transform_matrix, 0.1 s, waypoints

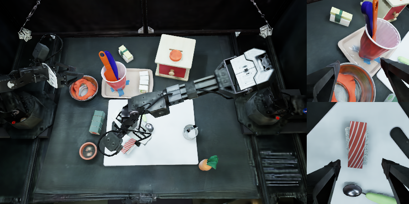R -109 53 64, -18 15 -97, 66 75 0, 60. L 131 259 141, 47 -76 -45, -67 -64 38, 60. Camera -309 -28 843, 40 -1 -91, -2 -100 0
right matrix: -0.732 0.657 -0.178 -0.109 0.640 0.754 0.150 0.053 0.232 -0.004 -0.973 0.064; gripper: 0.060
left matrix: 0.572 -0.672 0.472 0.131 -0.124 -0.639 -0.759 0.259 0.811 0.375 -0.448 0.141; gripper: 0.060

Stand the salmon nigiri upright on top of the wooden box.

right matrix: -0.735 0.653 -0.185 -0.113 0.635 0.758 0.150 0.052 0.238 -0.007 -0.971 0.067
left matrix: 0.570 -0.673 0.472 0.131 -0.125 -0.638 -0.760 0.259 0.812 0.374 -0.448 0.141
